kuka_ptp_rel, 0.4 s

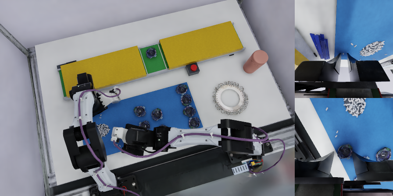R joints 71 122 86 -16 2 4, 169 178 23, 23 56 -80, 92 -39 -1, 65. L joints -1 114 78 -55 0 74, 344 336 17, -3 1 -100, -96 -26 3, 20. Camera 44 151 1052, 28 -8 -96, -27 -96 0

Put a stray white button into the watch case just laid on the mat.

R: PTP_REL {A1 -5.73, A2 -4.61, A3 7.43, A4 -8.58, A5 3.22, A6 1.02}
R: GRIP(70.1)
L: PTP_REL {A1 0.05, A2 0.23, A3 0.12, A4 0.28, A5 0.27, A6 0.09}
L: GRIP(0.0)
